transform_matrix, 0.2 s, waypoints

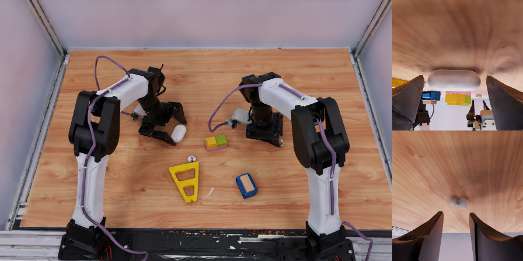R 340 -229 34, -9 -22 -97, 97 -25 -3, 38. L 374 97 15, -14 -30 -94, 93 -35 -3, 85. Camera -160 -5 943, 50 3 -86, 2 -100 -3
right matrix: 0.234 0.968 -0.091 0.340 0.943 -0.249 -0.221 -0.229 -0.236 -0.034 -0.971 0.034; gripper: 0.038
left matrix: 0.325 0.935 -0.143 0.374 0.885 -0.354 -0.302 0.097 -0.334 -0.029 -0.942 0.015; gripper: 0.085

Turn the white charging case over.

right matrix: 0.244 0.966 -0.087 0.342 0.928 -0.258 -0.270 -0.233 -0.283 -0.015 -0.959 0.019; gripper: 0.037
left matrix: 0.346 0.929 -0.132 0.376 0.876 -0.370 -0.309 0.096 -0.336 -0.009 -0.942 0.015; gripper: 0.086
